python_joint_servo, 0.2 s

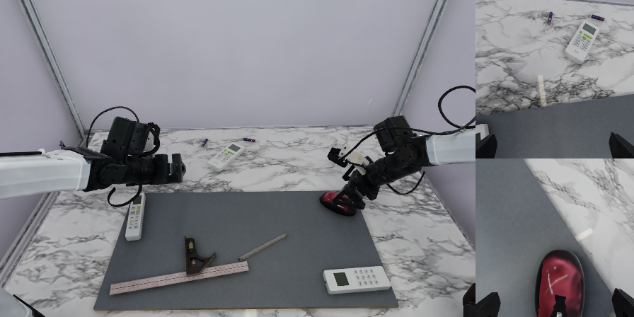R joints 13 95 54 -21 -26 -39, 350 -249 81, 32 52 -79, 84 -54 -1, 95. L joints -29 87 53 -8 -5 -22, 375 207 143, 69 -28 -67, -18 -96 22, 94. Camera -186 36 656, 76 -2 -65, -3 -100 -1
right.servo_j([0.219, 1.665, 0.939, -0.359, -0.461, -0.676])
right.gripper.move(0.095)
left.servo_j([-0.500, 1.522, 0.917, -0.140, -0.082, -0.388])
left.gripper.move(0.094)

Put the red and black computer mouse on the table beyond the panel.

right.servo_j([0.254, 1.671, 0.837, -0.173, -0.369, -0.504])
left.gripper.move(0.095)
